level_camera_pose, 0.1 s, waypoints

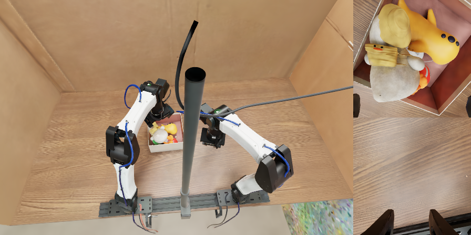R 145 813 388, 0 100 0, 98 0 -22, 32. L -95 796 509, 3 100 6, 80 -6 59, 92. Camera 988, -1 83 55, 100 2 0
R536703347500600500598500478032 L476699377503600506580494559092

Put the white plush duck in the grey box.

R536703347500600500598500478033 L475690379506599515580486558093
